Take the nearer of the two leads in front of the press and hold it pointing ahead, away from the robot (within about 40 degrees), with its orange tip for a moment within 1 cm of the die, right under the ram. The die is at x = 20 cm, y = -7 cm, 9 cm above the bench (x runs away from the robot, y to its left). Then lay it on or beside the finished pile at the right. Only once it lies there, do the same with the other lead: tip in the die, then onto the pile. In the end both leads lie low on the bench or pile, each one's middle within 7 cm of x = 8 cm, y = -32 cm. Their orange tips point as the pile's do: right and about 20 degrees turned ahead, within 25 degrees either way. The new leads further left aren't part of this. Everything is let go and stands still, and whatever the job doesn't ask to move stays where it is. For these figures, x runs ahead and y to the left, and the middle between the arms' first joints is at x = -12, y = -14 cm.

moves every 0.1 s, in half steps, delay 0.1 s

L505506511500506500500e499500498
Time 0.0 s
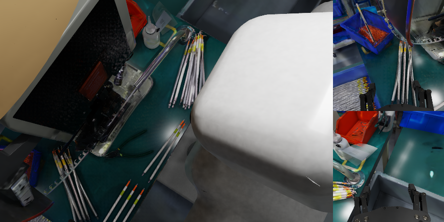C579 R538678385418556514515498599072e630643306 L427683203452556567581500558073e538655164

L523520542498520501500e497496495
L549538583496538501500e495494489
L581554614496554498500e492490484
L616562630499566498500e490486480
L646566629501574497500e490484480
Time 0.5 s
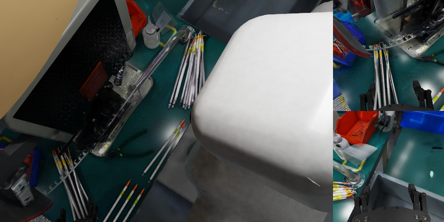C579 R538678385418556514515498599072e630643306 L443693224479557579597502524073e536654161

L672562617502578496500e489484479
L686550598507576496500e490484480
L687540574508570495500e491484482
L668528548511560495500e492486484
L633514528509546496500e492490488
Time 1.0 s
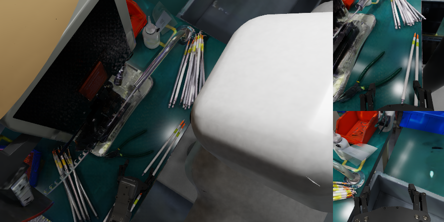C579 R538678385418556514515498599072e630643306 L487704247533552579592501461073e533651157

L581508511505528497500e495494492
L534502504501512497500e495498496
L507502500
hold
hold
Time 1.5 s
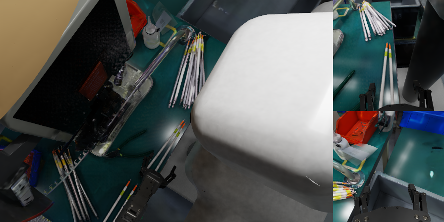C579 R538678385418556514515498599072e630643306 L497706249543551575587500450073e532649156

hold
L500504500500502500460
L498506501501502502460
L498508501501500502460e470482476
L499508503500500500476e460474469
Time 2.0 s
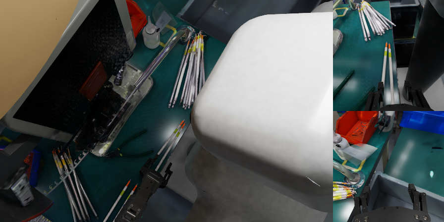C579 R538678385418556514515498599072e630643306 L496706249542550575587502450030e530649154

L505512497499502498488
L502510499
L498508501e462482479
L498508504e449474473
L505510497
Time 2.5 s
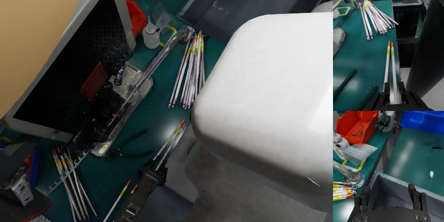C579 R538678385418556514515498599072e630643306 L496709249543551575586501450018e522644149

L505508497
L500506500e464482485
L498508501e455478482
L506512494
L506510498
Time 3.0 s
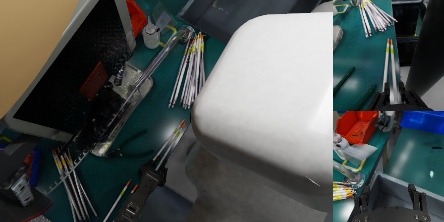C579 R538678385418556514515498599072e630643306 L496711249544551575586501449018e515640146

L501508502e478494495
L498508501e473492496
L499508498
L500508500
L498508501
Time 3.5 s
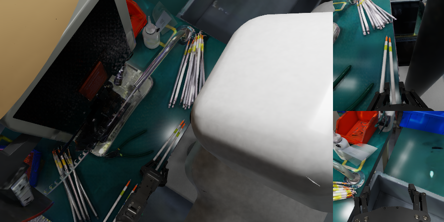C579 R538678385418556514515498599072e630643306 L497713249544551574586500449018e512639145

L498508501
L499508503e486500500
L500500500
L500500500
hold
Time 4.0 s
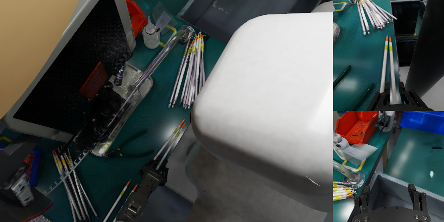C579 R538678385418556514515498599072e630643306 L497713249544550575586501449018e511639145

hold
L498500501500500500482
L498500501500500500482
L500500500500500500492
L500500500500500500495
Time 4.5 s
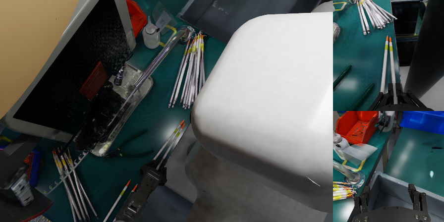C579 R538678385418556514515498599072e630643306 L497713250544550575586501449006e511639145

L500500500500500500495
L500500500500500500495
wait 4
L497484499502496499495
L496468501502492496495
L491470501502480492495
L487478502504468488495
L488482500505464485495
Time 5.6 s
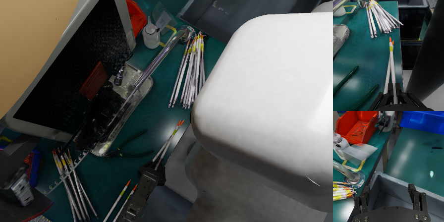C579 R538678385418556514515498599072e630643306 L494708250535546581592497462006e516635144

L488482500502464484495
L487480502502466484495
L487480502505466485495
L487482502505464485495
L488482500502464484495
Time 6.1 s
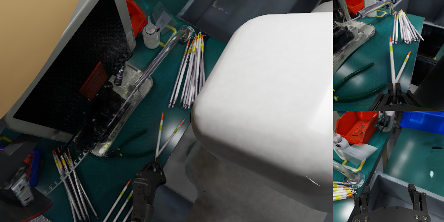C579 R538678385418556514515498599072e630643306 L490703251513540591598484493006e530631145

L487480502502464484495
L487480502505464485495
L486480500505464485495
L486480500505464485495
L487480502503466486495e571484535
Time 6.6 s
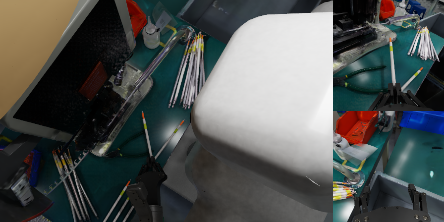C579 R538678385418556514515498599072e630643306 L486699251490537592594472521006e543627148

L487480502503466483495e572486541
L484478501505464485495
L484480501503464486495
L494488502503480491495
L501494502502494496495
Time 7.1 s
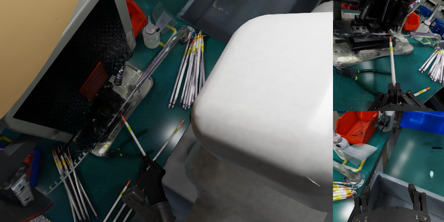C579 R538678385418556514515498599072e630643306 L482694252467537587579460547006e558623157

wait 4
L499500503
L497500507
L497500509
L495500510
L494500509e509514513
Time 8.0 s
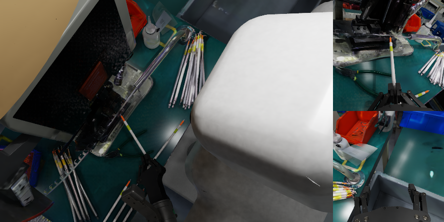C579 R538678385418556514515498599072e630643306 L482694253467538587578459547006e559623158

L494498509e511516517
L492498510
L494498509
L494498509
L494500509
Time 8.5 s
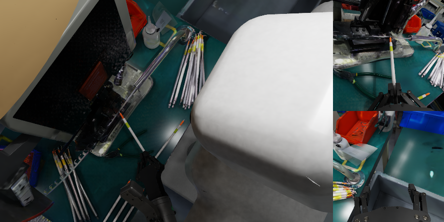C579 R538678385418556514515498599072e630643306 L481695255467538587578459548006e560626160

L497500507
L498500504
hold
hold
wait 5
L510498493498512504495e488494486
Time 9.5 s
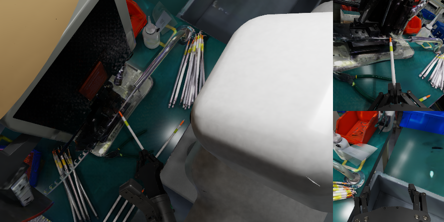C579 R538678385418556514515498599072e630643306 L481694256467537587578459547006e558626158

L532496479494536509495e458486458
L545494466492554513495e435476440
L536494467492546510495e442480452
L514498481496520505495e474488479
L503500493
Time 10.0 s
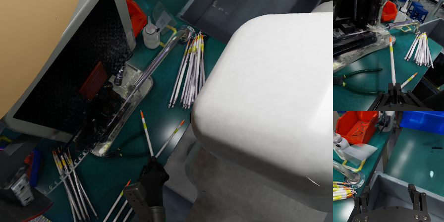C579 R538678385418556514515498599072e630643306 L488693251493540591592467522006e549624151

hold
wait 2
L501502504e498504501
L505512518501502497495e497522507
L507526541502504496495e495548515
L512532566504504495495e492572524
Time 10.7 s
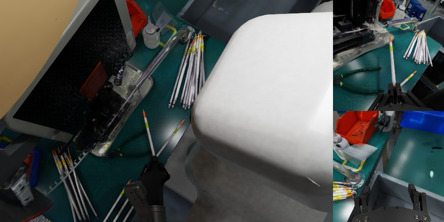C579 R538678385418556514515498599072e630643306 L490695253494540591592466521006e548627151

L519536588504508495495e486586533
L527534611505512497495e476598544
L534528628506518498495e466606553
L542520642506524501495e453608564
L547510646503528508495e442602572
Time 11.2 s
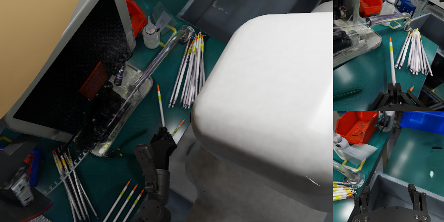C579 R538678385418556514515498599072e630643306 L498706281508539592592463508006e541651163

L553500644502532513495e434592574
L554496634500532519495e429580577
L549494616498530523495e429566575
L545492595498528523495e432550568
L536492574498524523495e440538558
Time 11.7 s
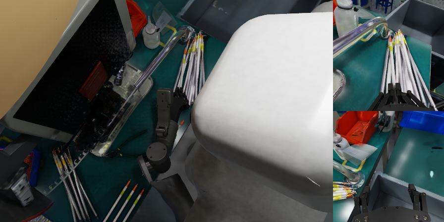C579 R538678385418556514515498599072e630643306 L512707312526544586596477483006e526670180

L525496553499518520495e454524547
L514496532499512513495e471514529
L504498514499504506495e487506513
L501498504
hold
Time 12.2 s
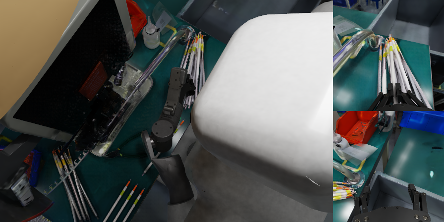C579 R538678385418556514515498599072e630643306 L515707319529548583596486475006e519674187

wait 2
L498504501
L498508501
L500508500
L500506500
L500508500
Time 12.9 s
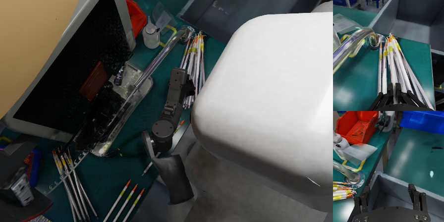C579 R538678385418556514515498599072e630643306 L515708319529548583596487475006e519674187

L500510500
L500510500
L500508500
L500508500
L500508500
